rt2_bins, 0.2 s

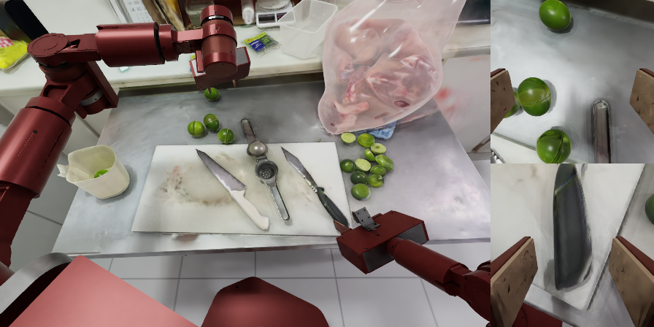R 424 -67 44, 43 48 -76, 75 -66 1, 44. L 646 375 159, 37 33 -87, 66 -75 0, 71. Base. Head 25 58. Camera 173 34 611, 46 30 -84, 42 -90 -9

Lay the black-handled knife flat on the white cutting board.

0 121 120 151 127 129 128 95 128 128 128 128 128 128 10 128 128 128 128 128
